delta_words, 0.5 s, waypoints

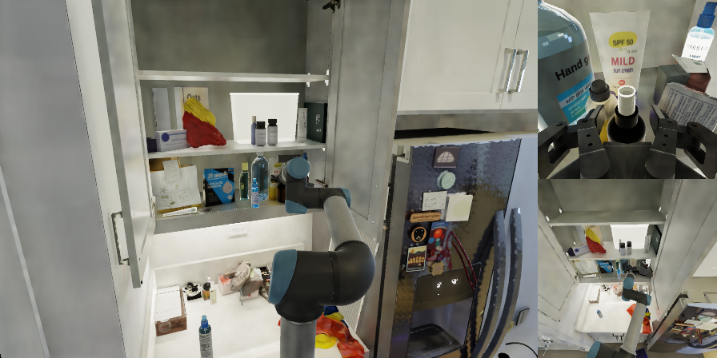R 64 355 1219, -14 43 89, 99 0 15, 50. Camera 992, 0 27 96, 100 0 0

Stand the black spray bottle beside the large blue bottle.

R left 1 away 8 tipaway 0 close 12
